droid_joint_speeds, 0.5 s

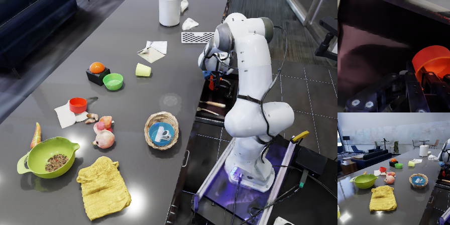R joints -43 38 -9 -115 13 152 82, 358 -476 -90, 0 0 -100, 59 -81 0, 6. Camera -40 652 928, 38 -56 -73, -83 -56 0

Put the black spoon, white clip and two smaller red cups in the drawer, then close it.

[0.00, -0.02, 0.00, -0.01, 0.00, -0.01, -0.01, 0.69]
